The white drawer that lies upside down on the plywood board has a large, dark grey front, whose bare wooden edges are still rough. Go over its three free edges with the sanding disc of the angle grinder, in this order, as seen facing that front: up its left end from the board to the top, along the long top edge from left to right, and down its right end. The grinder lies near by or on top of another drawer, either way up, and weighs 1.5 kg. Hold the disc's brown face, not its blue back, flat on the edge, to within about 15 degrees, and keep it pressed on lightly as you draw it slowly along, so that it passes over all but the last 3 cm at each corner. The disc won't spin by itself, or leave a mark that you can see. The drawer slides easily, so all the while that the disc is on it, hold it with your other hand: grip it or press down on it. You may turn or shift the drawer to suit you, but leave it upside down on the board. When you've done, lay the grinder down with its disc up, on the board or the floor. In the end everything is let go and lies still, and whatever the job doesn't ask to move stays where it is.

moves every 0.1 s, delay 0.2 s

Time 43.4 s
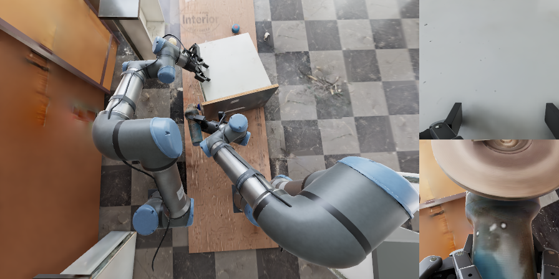C582 R477683301411528536517593469057 L505690373577564499510487401088

R500487503 L500504498
R499486503 L499504498
R499486503 L499504498
R499487503 L499504498
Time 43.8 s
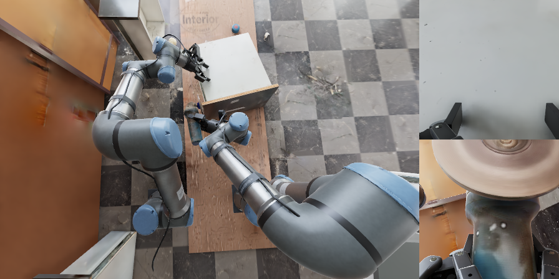C582 R477679301412529537517593469057 L505690373577564499510487401088

R499487503500501500490 L500504498
R500487502 L500504498
R500486502 L499504498
R499487503501501500490 L499504498
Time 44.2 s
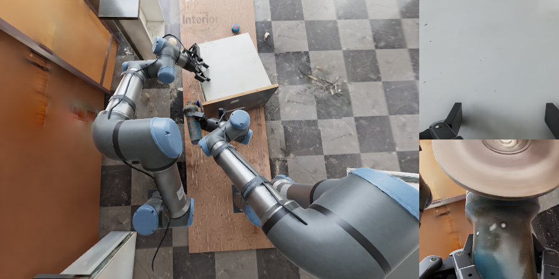C582 R477674302412529538517593469057 L505690373577564499510487401088

R499487503 L499504498
R499487503 L500504498
R498486502498502508490 L500504498
R497485501497503516490 L499504498
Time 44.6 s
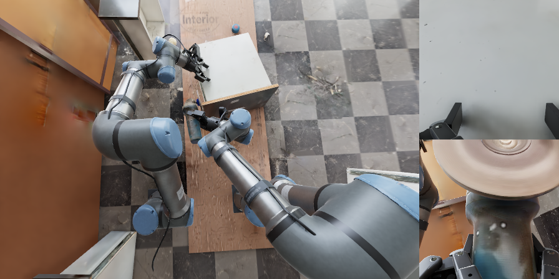C582 R477670303412529539517594469057 L505690373577564499510487401088

R502486501495503521490 L499504498
R507486502495503521490 L499504498
R512488503495503521490 L500504498
R512490503495503522490 L500504498
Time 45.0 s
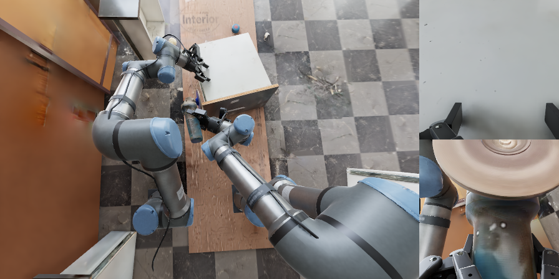C582 R476664303410513541498594465057 L505690373577564499510487401088

R513491504495503522490 L499504498
R513491503494503522490 L499504498
R515492503494503521490 L499504498
R515492503495503521490 L500504498
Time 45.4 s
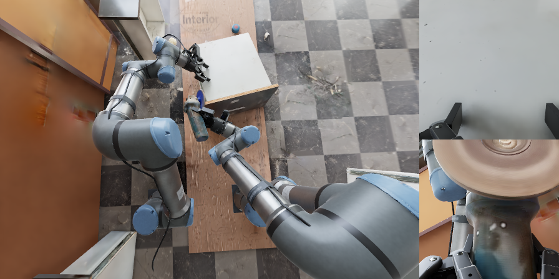C582 R481660304411491544471587460057 L505690373577564499510487401088

R515493504495503521490 L500504498
R515494503495503522490 L499504498
R516495503495503522490 L499504498
R516496503495503521490 L499504498
